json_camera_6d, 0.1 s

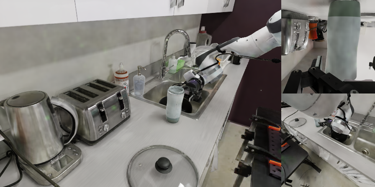R 214 20 892, -63 43 -64, 77 31 -55, 87. Camera 703, 2 -89 -46
{"arm": {"position": [0.214, 0.020, 0.892], "rotation": [0.039, 0.847, 0.530, 0.774, 0.310, -0.552], "gripper": 0.087}}

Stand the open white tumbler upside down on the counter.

{"arm": {"position": [0.196, 0.031, 0.873], "rotation": [0.046, 0.844, 0.534, 0.774, 0.308, -0.553], "gripper": 0.088}}
